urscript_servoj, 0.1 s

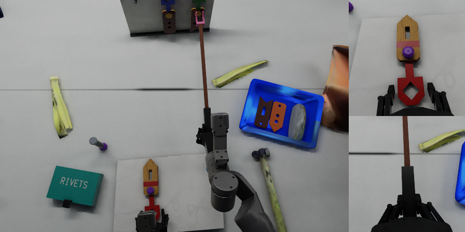R joints 50 19 -58 -74 78 32 -48, 656 -82 107, 79 5 -62, 7 -100 0, 22. L joints 8 3 33 -120 -46 51 69, 385 95 40, 67 8 -74, 11 -99 0, 61. Camera 451 8 864, 30 3 -95, 2 -100 -2
servoj([0.8670, 0.3381, -1.0042, -1.2916, 1.3578, 0.5530, -0.8401]) # right
rq_move(178) # right
servoj([0.1474, 0.0589, 0.5776, -2.0950, -0.8011, 0.8918, 1.1963]) # left
rq_move(42) # left

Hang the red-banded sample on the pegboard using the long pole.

rq_move(255) # right
rq_move(54) # left
